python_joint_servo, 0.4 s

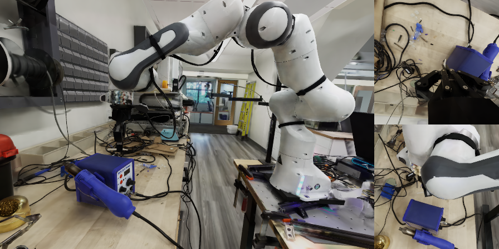R joints 27 35 -32 -95 25 126 -31, 687 15 150, 3 4 -100, -28 96 3, 6. Camera 417 566 361, 2 -98 -19, -100 -3 5
arm.servo_j([0.472, 0.607, -0.550, -1.659, 0.437, 2.206, -0.537])
arm.gripper.move(0.006)

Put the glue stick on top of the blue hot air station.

arm.servo_j([0.575, 0.595, -0.572, -1.607, 0.385, 2.113, -0.336])
arm.gripper.move(0.000)
